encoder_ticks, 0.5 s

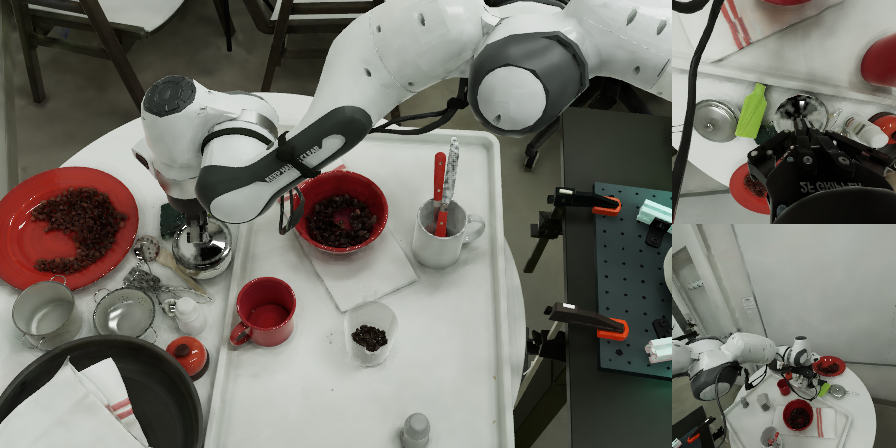R joints -17 83 23 -51 -30 131 -6, 757 -59 62, 3 0 -100, -23 97 -1, 3. Camera 441 567 1132, 8 -53 -84, -99 -14 0
1853,2993,2308,1463,1705,3540,1974,3

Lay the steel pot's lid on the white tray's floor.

1745,2729,2365,1086,1652,3604,1879,0
